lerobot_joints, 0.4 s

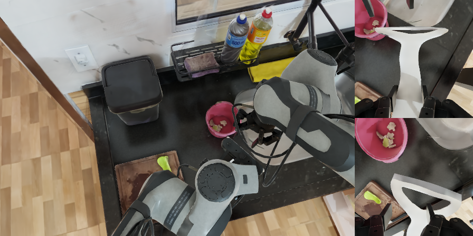R joints -26 -8 25 -137 26 117 26, 431 -231 223, -15 32 -94, -69 -71 -13, 58. L joints -26 -2 -26 -140 -6 154 11, 336 -128 205, 14 -25 -96, -86 -50 0, 41. Camera 221 41 1033, 38 -10 -92, -24 -97 0
{"right_j1.pos": -25.8, "right_j2.pos": -8.3, "right_j3.pos": 25.5, "right_j4.pos": -136.8, "right_j5.pos": 25.8, "right_j6.pos": 117.2, "right_j7.pos": 26.3, "right_grip.pos": 66, "left_j1.pos": -26.1, "left_j2.pos": -2.4, "left_j3.pos": -25.8, "left_j4.pos": -140.0, "left_j5.pos": -5.6, "left_j6.pos": 153.7, "left_j7.pos": 11.3, "left_grip.pos": 47}

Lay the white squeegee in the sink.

{"right_j1.pos": -25.7, "right_j2.pos": -11.3, "right_j3.pos": 24.3, "right_j4.pos": -139.0, "right_j5.pos": 31.9, "right_j6.pos": 109.0, "right_j7.pos": 36.7, "right_grip.pos": 66, "left_j1.pos": -26.1, "left_j2.pos": -2.4, "left_j3.pos": -25.8, "left_j4.pos": -140.0, "left_j5.pos": -5.6, "left_j6.pos": 153.7, "left_j7.pos": 11.3, "left_grip.pos": 3}
